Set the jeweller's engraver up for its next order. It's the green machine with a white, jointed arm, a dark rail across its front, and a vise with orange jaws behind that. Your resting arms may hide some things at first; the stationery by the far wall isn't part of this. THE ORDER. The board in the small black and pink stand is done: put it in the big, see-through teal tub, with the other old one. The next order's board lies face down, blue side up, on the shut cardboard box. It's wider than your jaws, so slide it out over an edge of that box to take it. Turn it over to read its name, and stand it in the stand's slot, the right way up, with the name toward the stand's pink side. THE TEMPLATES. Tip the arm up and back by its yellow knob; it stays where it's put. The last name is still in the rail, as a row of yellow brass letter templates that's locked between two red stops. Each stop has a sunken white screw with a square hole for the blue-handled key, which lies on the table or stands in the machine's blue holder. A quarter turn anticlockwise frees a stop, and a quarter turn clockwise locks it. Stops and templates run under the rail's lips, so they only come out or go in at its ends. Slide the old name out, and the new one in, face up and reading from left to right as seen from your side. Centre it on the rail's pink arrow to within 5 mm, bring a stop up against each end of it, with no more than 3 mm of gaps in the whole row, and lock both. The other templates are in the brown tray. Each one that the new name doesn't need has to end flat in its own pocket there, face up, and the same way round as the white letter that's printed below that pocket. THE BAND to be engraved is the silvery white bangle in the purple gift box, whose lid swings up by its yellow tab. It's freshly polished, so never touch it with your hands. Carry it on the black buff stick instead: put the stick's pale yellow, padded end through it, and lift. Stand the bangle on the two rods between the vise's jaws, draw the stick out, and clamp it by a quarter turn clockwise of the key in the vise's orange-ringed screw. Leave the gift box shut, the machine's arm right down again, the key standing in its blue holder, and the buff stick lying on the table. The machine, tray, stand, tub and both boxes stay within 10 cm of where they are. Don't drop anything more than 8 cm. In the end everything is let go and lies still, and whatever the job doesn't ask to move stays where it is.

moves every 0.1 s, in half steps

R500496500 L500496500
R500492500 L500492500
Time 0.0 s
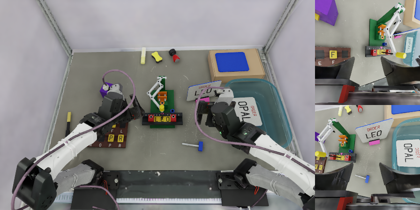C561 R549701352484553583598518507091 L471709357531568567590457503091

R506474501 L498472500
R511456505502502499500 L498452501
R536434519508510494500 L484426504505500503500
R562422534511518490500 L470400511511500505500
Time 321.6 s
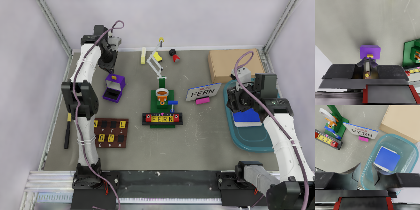C561 R573691358469570564590500543039 L441711417510594533595500470009

L528498521496508499500
L519494513499506498500
L515492508
L511490507
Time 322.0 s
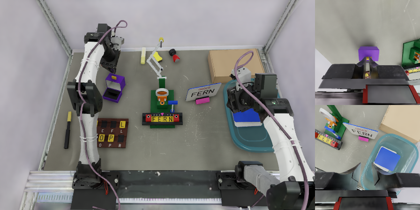C561 R573691358469570564590500543039 L442712418510595529595500469009

L512488509505504497500
L511486513507504498500
L513486516509504498500
L513488516507504498500
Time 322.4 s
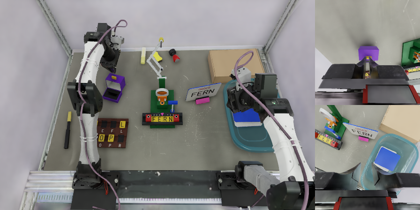C561 R573691358469570564590500543039 L443711418510595530595500469009

L510494511505504497500
L506496510505504497500
L503500503
hold
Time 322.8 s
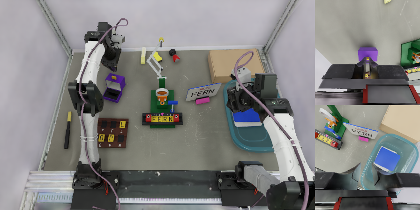C561 R573691358469570564590500543039 L444710419511594532595499468009

hold
hold
hold
L496502499
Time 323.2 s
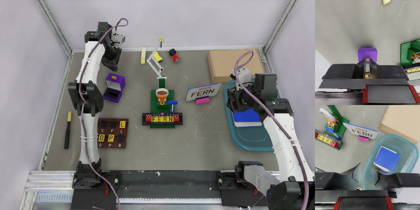C561 R573691358469570564590500543039 L444710420512594532594499467009

L497502497
hold
hold
L498492501
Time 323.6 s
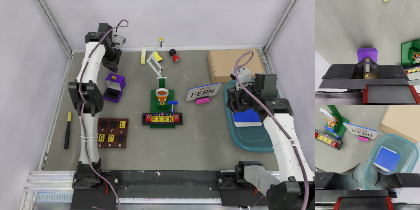C561 R573691358469570564590500543039 L444712419512594531594499467009

L498490501
L500490502
L500492502
L500494500
L500502500
L500508500
L498514500
L499508504
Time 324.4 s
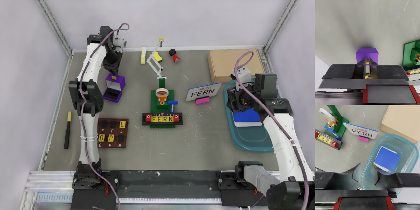C561 R573691358469570564590500543039 L444717418512595528594498467009

L499502506508498500500
L500498508510500501500
L500490508510498501500
L499488506508498500500
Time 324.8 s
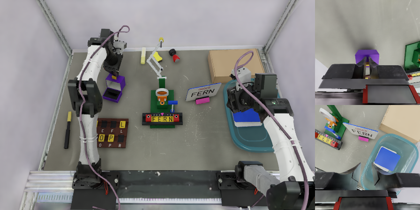C561 R573691358469570564590500543039 L444719419512595529594498467009

L499488506
L497488503
L498488500
L497488495
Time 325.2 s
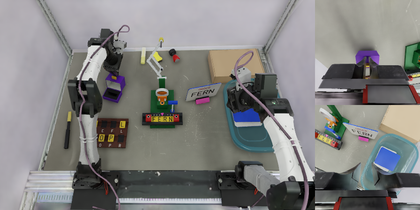C561 R573691358469570564590500543039 L444719419512594531594499467009

L495486488
L492486482
L490482475511500499500
L488478472517500496500
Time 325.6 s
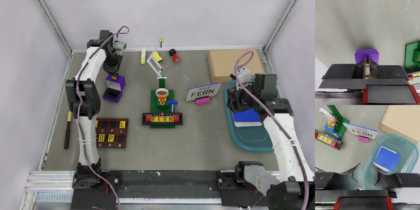C561 R573691358469570564590500543039 L444718417512593533594499467009

L486474467524500494500
L486476467525500490500
L485484476530500489500
L486488482532500487500
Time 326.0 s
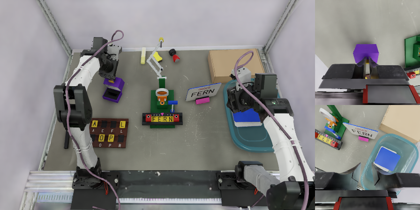C561 R573691358469570564590500543039 L441716408515589543595499468009

L487490484534502488500
L489490487536502488500
L489492487538502489500
L488492489538502489500
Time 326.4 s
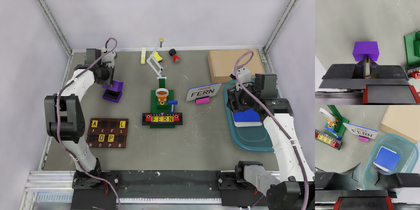C561 R573691358469570564590500543039 L439716402520581555595499468009

L490494491538502489500
L490496491538504489500
L490502491540504489500
L490506489540504489500
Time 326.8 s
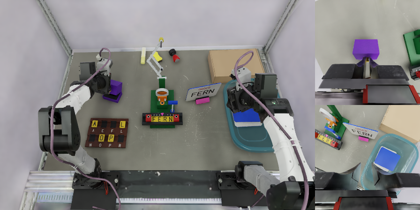C561 R573691358469570564590500543039 L437717396523571566595499468009

L491506494540504487500
L493504496542504488500
L494502500542504488500
L494502500540502487500
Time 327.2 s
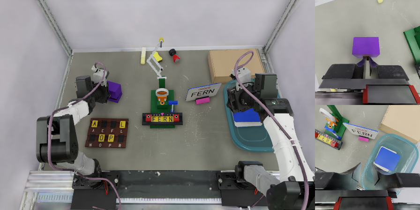C561 R573691358469570564590500543039 L435722391527559576594499467009

L497498505538502489500
L496496507535502490500
L498494510531502491500
L498496508527502492500
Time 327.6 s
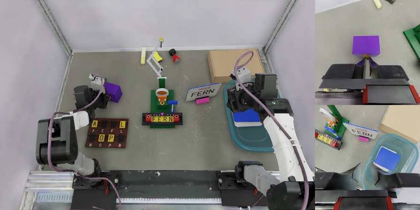C561 R573691358469570564590500543039 L434724389529548583594500467009

L498502508518502492500
L499508506512502495500
L500512506507500496500
L501518504
